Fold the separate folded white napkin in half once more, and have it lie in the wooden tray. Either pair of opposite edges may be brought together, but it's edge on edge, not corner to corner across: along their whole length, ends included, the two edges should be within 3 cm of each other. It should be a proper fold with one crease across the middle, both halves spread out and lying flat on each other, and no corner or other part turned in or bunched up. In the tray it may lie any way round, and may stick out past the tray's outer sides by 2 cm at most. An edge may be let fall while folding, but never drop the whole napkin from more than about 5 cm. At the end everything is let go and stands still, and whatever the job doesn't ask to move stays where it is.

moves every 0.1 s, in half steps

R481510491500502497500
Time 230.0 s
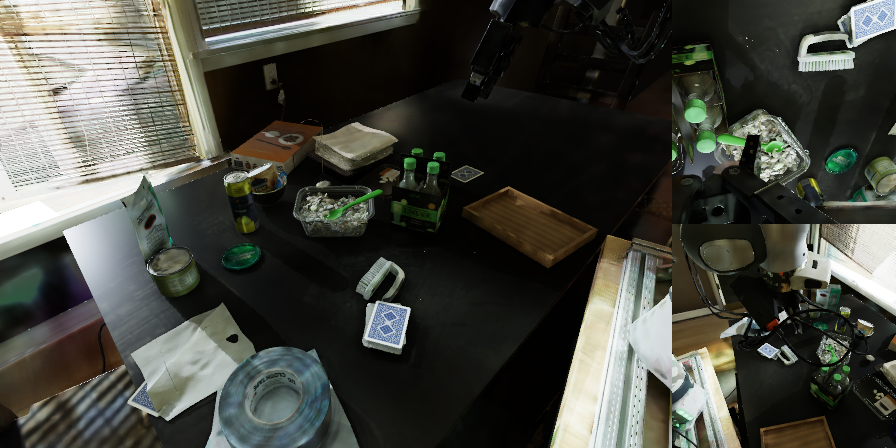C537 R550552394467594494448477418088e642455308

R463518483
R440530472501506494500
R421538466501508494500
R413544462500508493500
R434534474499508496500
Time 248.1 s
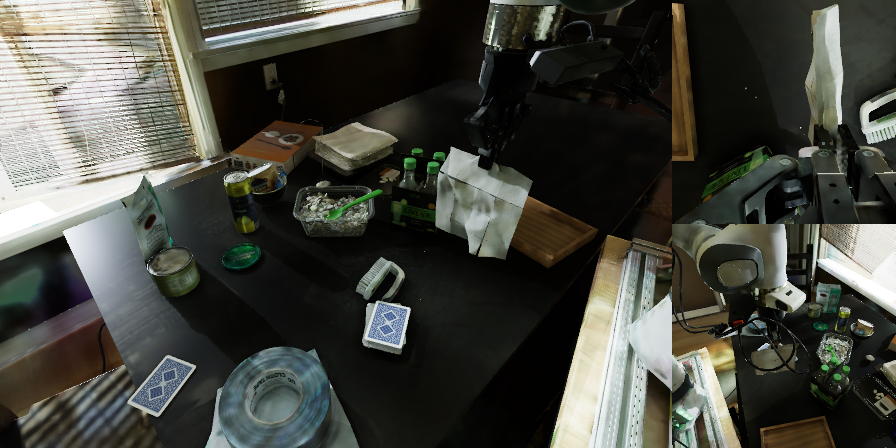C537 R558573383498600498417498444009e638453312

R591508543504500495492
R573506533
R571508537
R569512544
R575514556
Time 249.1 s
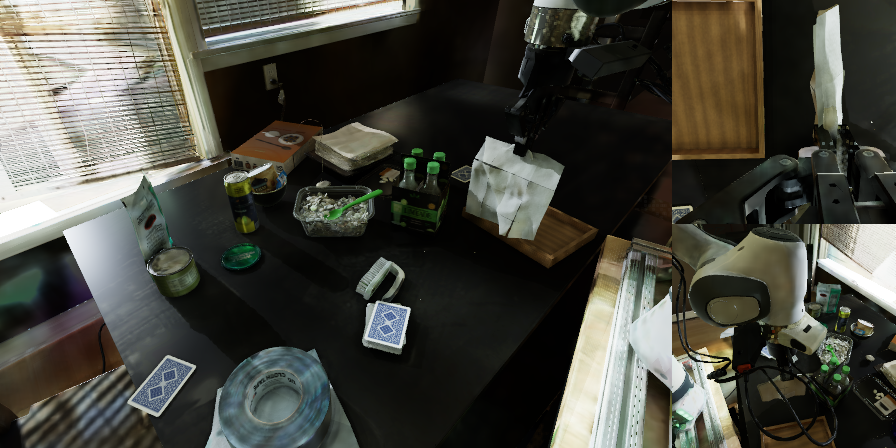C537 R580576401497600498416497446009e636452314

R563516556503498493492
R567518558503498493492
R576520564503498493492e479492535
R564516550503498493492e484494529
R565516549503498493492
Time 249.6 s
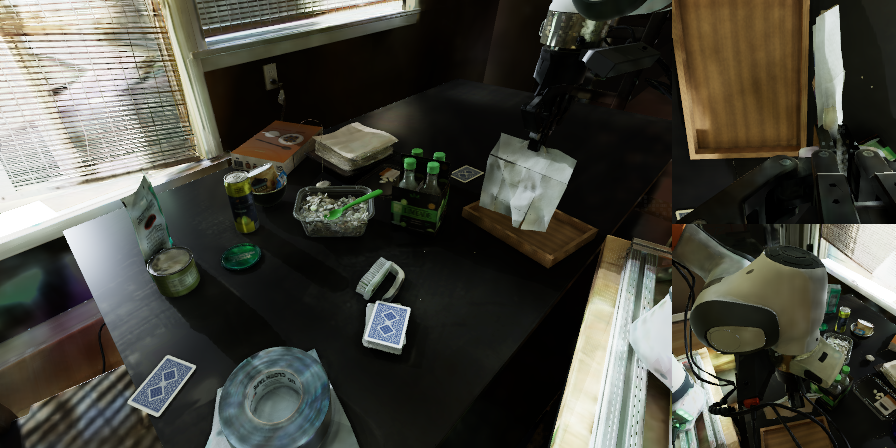C537 R591579411498600498415497447009e633451319

R564518550504498495492
R571520557504498495492
R556516543504496495492
R557518545501496494492
R560520548
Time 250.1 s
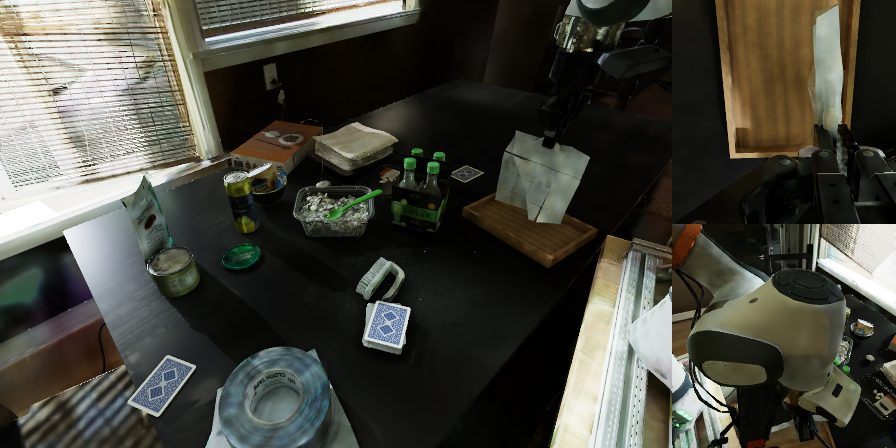C537 R603582419499600500415499447009e630450324

R567522555500498497492
R551518542
R544530537
R537542530
R517556517
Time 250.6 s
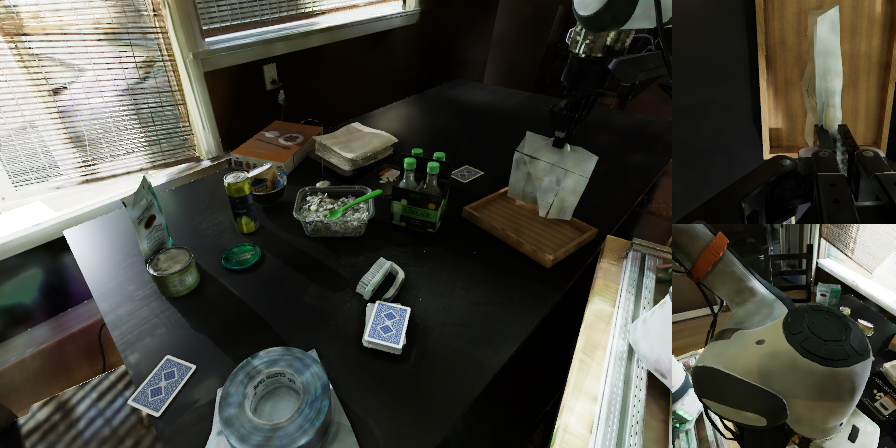C537 R612587426497600500415498448009e624450332

R504566505500498493492
R477572489500498493492
R460578475500496493492
R463566470499496496492
R461568464
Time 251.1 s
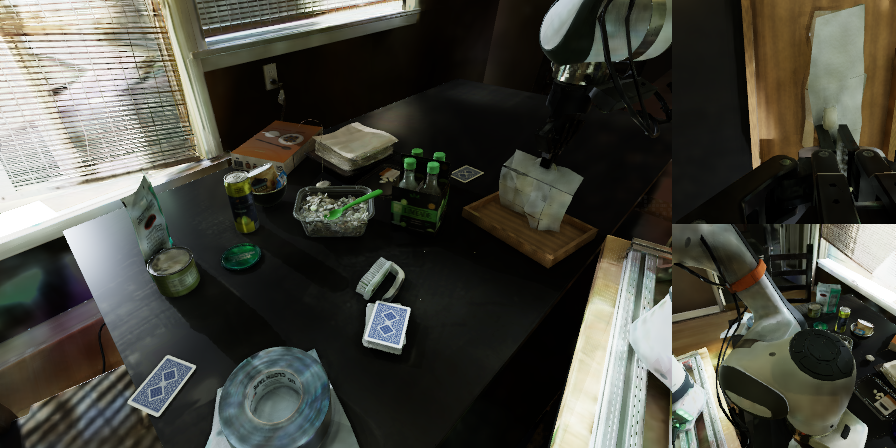C537 R608598425499600500415499448009e611451342

R461564464
R461562464
R469552468
R476546473
R481540477
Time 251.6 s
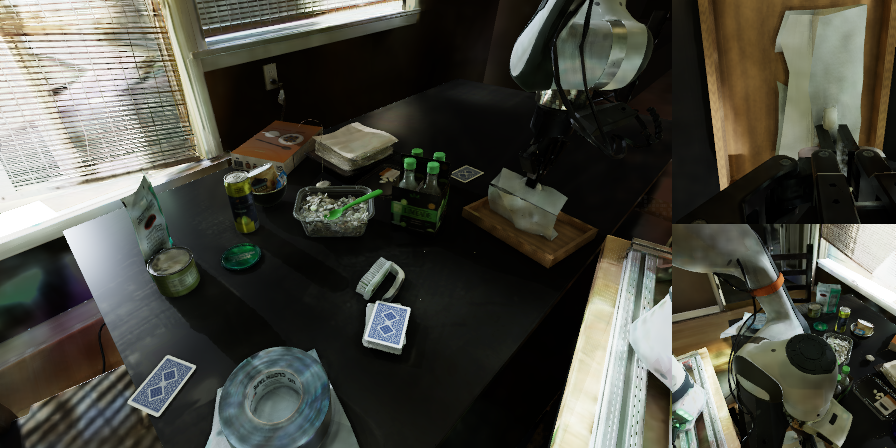C537 R601607421500600500415500448009e599453347

R484536477
R489532478
R493528480
R494524482
R493522483
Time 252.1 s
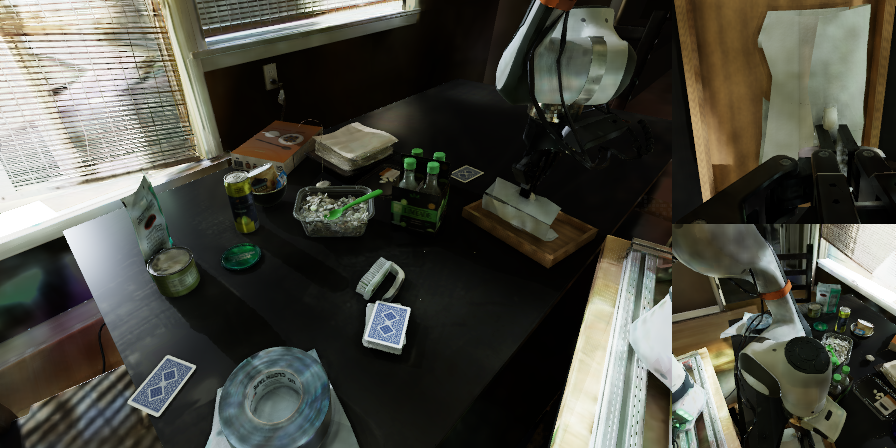C537 R599611419500600500415500447009e594456350

R493522483
R494518485
R496514488
R497510490
R499506491
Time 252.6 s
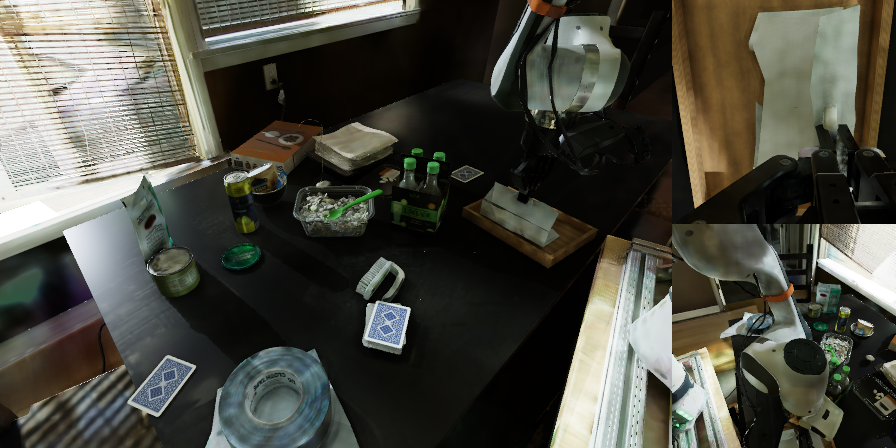C537 R598614418501600500415501447009e592457351

R499504491
R499504491
R497504492
R499502491
R500502493
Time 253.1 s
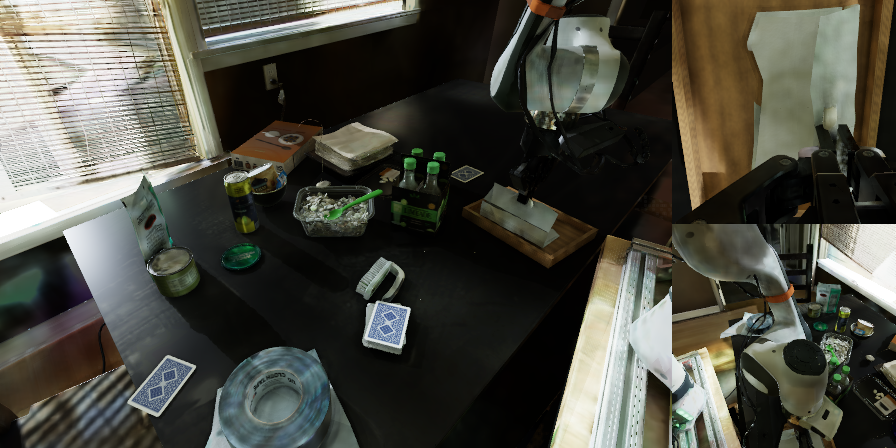C537 R598614418500600500415500447009e592457351

R500500493
R500500493
R499498496
hold
hold
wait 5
